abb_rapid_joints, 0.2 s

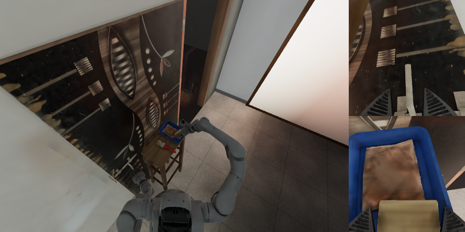R joints 49 -36 -96 -86 97 -60 0, 631 -15 -211, 32 38 -87, 76 -65 0, 102. L joints 99 6 4 -146 146 -29 -61, 318 378 -402, 57 54 -62, -69 72 0, 46. Camera -61 13 906, 62 2 -78, 4 -100 1
T_ROB_R: MoveAbsJ [49.0,-36.4,-95.7,-86.3,97.3,-60.1,-0.2], vmax, fine, tool0;
T_ROB_R: g_MoveTo 101.7;
T_ROB_L: MoveAbsJ [99.1,5.6,3.9,-146.3,146.5,-29.0,-61.2], vmax, fine, tool0;
T_ROB_L: g_MoveTo 46.3;

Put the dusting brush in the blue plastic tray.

T_ROB_R: MoveAbsJ [49.0,-36.2,-95.7,-86.3,97.6,-60.2,-0.7], vmax, fine, tool0;
T_ROB_R: g_MoveTo 107.8;
T_ROB_L: g_MoveTo 47.4;
